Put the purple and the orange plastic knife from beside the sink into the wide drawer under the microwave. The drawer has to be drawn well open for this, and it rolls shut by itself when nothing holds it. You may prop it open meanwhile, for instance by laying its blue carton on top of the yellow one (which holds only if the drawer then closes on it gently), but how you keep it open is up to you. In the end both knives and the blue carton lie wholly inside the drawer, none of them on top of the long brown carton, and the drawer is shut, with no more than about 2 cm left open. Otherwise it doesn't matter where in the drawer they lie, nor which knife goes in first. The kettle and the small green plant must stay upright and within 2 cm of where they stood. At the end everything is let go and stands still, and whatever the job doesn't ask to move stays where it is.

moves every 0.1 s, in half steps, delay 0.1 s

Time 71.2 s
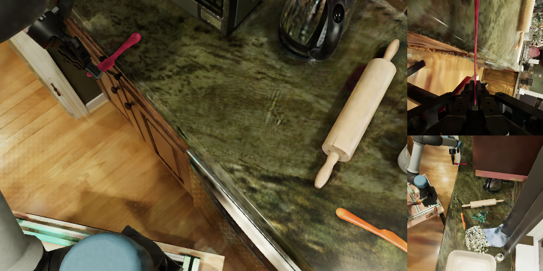C569 R439695357571548449547413484003

R440464435476456536497
R446468436476456534497
R454472437477458530497
R464478444479464526497
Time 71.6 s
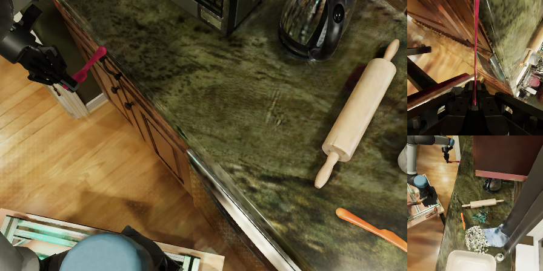C569 R429689346572558460566426512003

R472484457484472520497
R483490472491482511497
R491496487495492506497
R498498496
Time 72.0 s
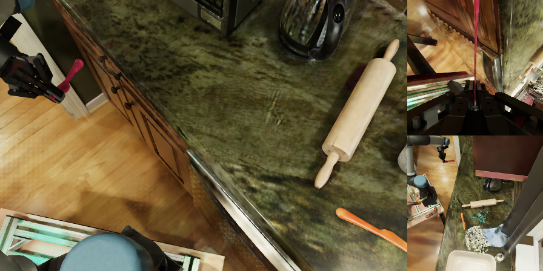C569 R424686339571562466571436529003

hold
hold
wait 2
R506504503500498502497
R515518514495494506497
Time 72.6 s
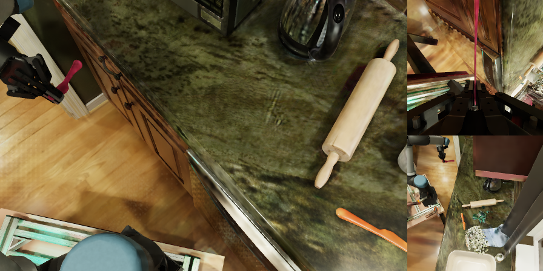C569 R424686339570563467571436530003

R531534527491486513497
R546546539486480519497
R556552544484476522497
R560552542484474522497
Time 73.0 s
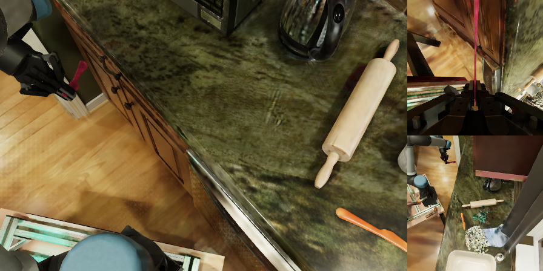C569 R430692344567567469573445540003

R559546536486476519497
R549536527488480515497
R532524517493486507497
R515514508496494504497
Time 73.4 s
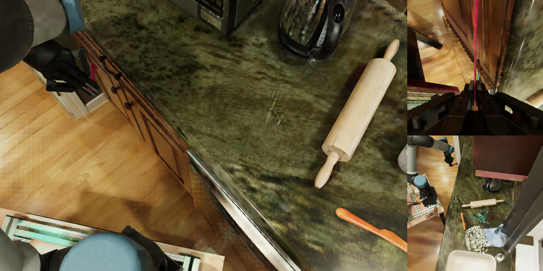C569 R440699351563573473572458556003

R506506501
R502504498
R502504500
hold
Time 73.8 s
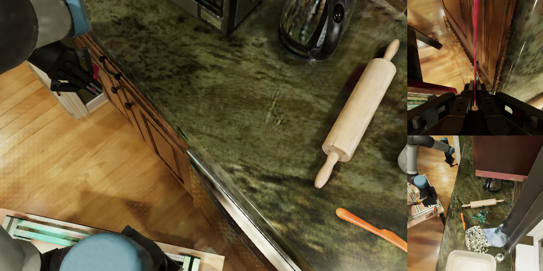C569 R440700351563573473571458556003

hold
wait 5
R506506505
R511514509
R515520514
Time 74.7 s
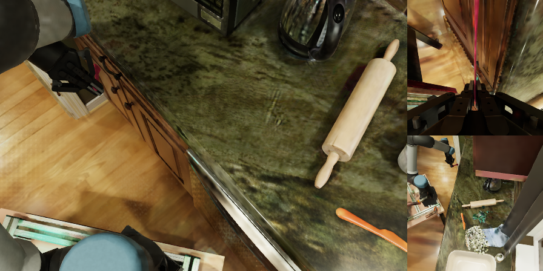C569 R441701351563573473571458556003

R515522514
R515520514
R515520512
R509512509
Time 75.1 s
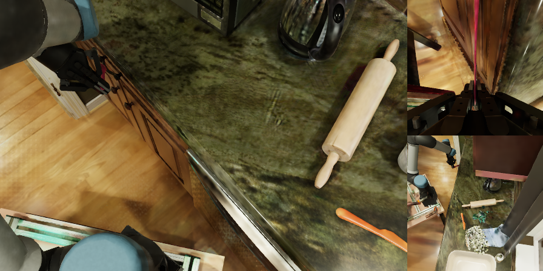C569 R444705354563573473571458556003

R509512507
R509512507
R511514509
R505514507
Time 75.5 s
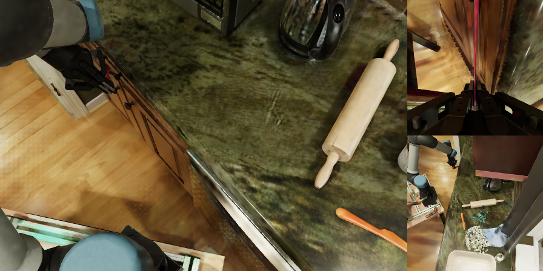C569 R445707355563573473571458556003

R504514504
R502514504
R502510504
R502510502
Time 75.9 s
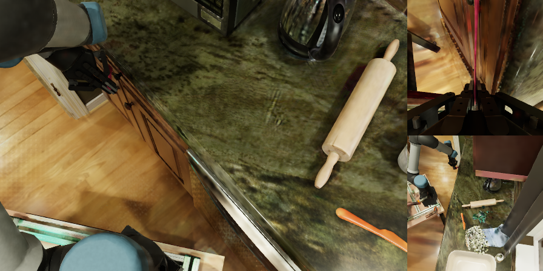C569 R446710356563573473571458556003

R500510502
R500510502
R500510500
R500508500
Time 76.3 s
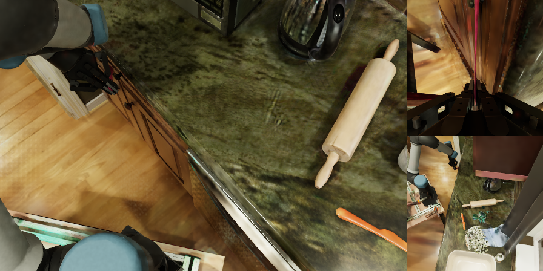C569 R446711357563573473571458556003

R500508500
R500506500
R500506500
R500506500
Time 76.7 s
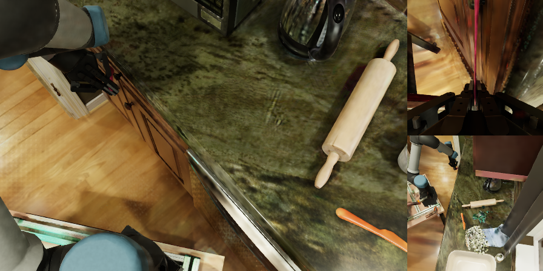C569 R446713357563573473571458556003

R500506500
R500506500
R500506500
R498506500
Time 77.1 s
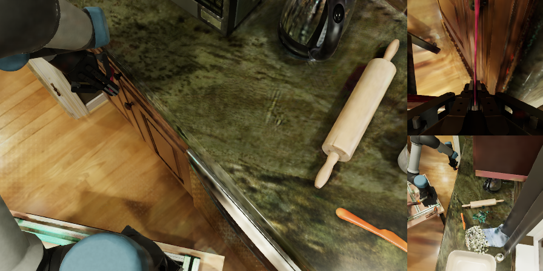C569 R446714357563573473571458556003

R498506500
R500506500
R500506500
R498506500
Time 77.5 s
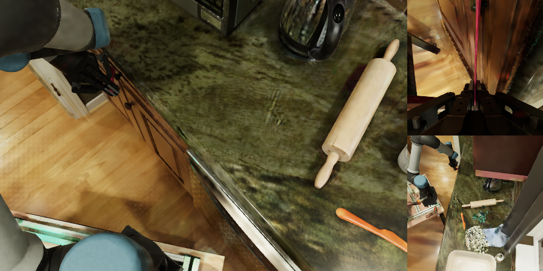C569 R446715357563573473571458556003

R498506500
R498504500
hold
hold
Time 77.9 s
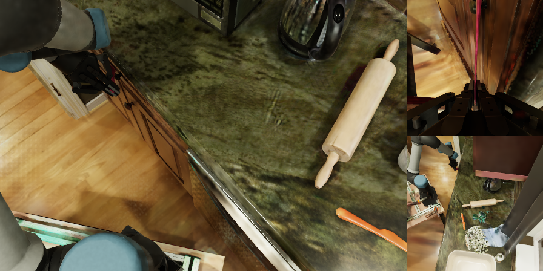C569 R446715358563573473571458556003

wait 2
R496500496
R496500496
R493500491
R489500489
R482500482
R478500480
